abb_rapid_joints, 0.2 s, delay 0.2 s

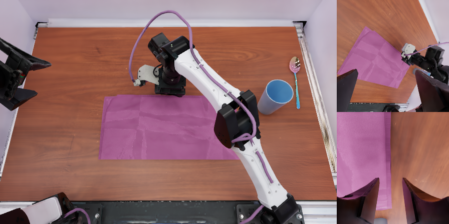R joints 36 148 142 -78 -2 -55, 419 -32 51, 4 9 -100, 100 0 4, 36. L joints 21 77 91 -65 26 -37, 316 328 313, 67 -20 -71, 50 -58 64, 87. Camera 1 2 851, 38 0 -92, 0 -100 0
T_ROB_R: MoveAbsJ [35.5,148.1,141.6,-77.8,-1.6,-54.6], vmax, fine, tool0;
T_ROB_R: g_MoveTo 35.9;
T_ROB_L: MoveAbsJ [21.0,77.2,90.6,-65.2,26.3,-36.6], vmax, fine, tool0;
T_ROB_L: g_MoveTo 87.1;

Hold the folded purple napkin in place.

T_ROB_R: MoveAbsJ [35.7,147.5,140.0,-77.0,-2.7,-54.5], vmax, fine, tool0;
T_ROB_R: g_MoveTo 36.2;
